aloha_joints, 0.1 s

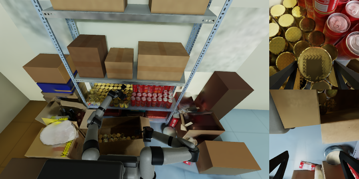R joints -54 74 -75 -142 -8 58 -57, 300 -183 -10, 1 -1 -100, 100 0 1, 89. L joints -60 12 -29 -61 25 53 -33, 680 60 134, 51 -46 -72, -66 -75 1, 64. Camera -108 -69 1038, 70 1 -72, 4 -100 2
[-1.053, 0.203, -0.499, -1.058, 0.435, 0.925, -0.579, 0.71, -0.944, 1.290, -1.317, -2.483, -0.132, 1.017, -0.996, 0.99]

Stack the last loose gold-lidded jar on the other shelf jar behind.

[-1.066, 0.205, -0.499, -1.055, 0.437, 0.923, -0.582, 0.72, -0.944, 1.290, -1.317, -2.483, -0.132, 1.017, -0.996, 0.99]
